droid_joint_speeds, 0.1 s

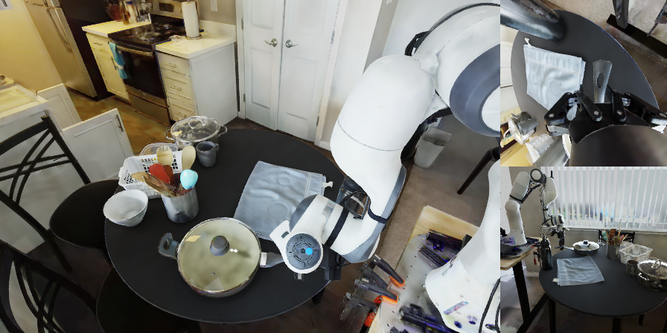R joints 31 29 -5 -141 -71 150 62, 385 112 77, 21 -47 -86, -50 70 -51, 55. Camera 204 552 830, 50 -58 -65, -76 -65 -1

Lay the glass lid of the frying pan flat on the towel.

[0.00, 0.00, -0.01, 0.00, -0.01, 0.01, 0.00, 0.38]
